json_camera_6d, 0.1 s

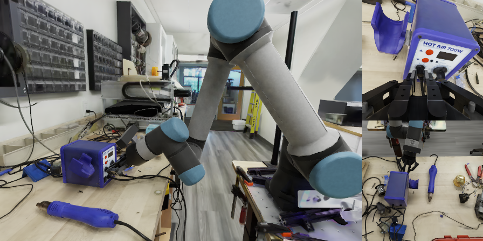R -234 165 615, -78 49 39, 16 -44 88, 13. Camera 362, 4 -98 -19
{"arm": {"position": [-0.234, 0.165, 0.615], "rotation": [-0.605, -0.750, -0.266, 0.159, -0.441, 0.883], "gripper": 0.013}}

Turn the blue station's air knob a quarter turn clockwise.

{"arm": {"position": [-0.233, 0.164, 0.617], "rotation": [-0.566, -0.824, -0.029, 0.151, -0.139, 0.979], "gripper": 0.000}}
